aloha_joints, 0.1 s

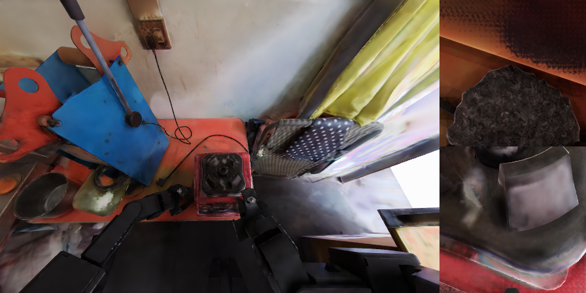R joints 1 27 87 -126 14 -63 58, 287 -34 926, 69 32 -66, 39 -92 -3, 0. L joints -15 -29 -18 89 -4 -40 -9, 339 159 740, 35 -62 -70, -90 -43 -6, 57. Torso joints 21. Base. Camera 219 26 1382, 50 0 -86, 0 -100 0
[-0.265, -0.504, -0.312, 1.560, -0.075, -0.706, -0.155, 0.57, 0.016, 0.471, 1.515, -2.202, 0.238, -1.106, 1.008, 0.00, 0.021, 0.000, 0.000, 0.000]

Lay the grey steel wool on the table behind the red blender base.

[-0.264, -0.508, -0.308, 1.561, -0.073, -0.709, -0.161, 0.52, 0.011, 0.490, 1.514, -2.183, 0.232, -1.098, 1.016, 0.00, 0.021, 0.000, 0.000, -0.001]
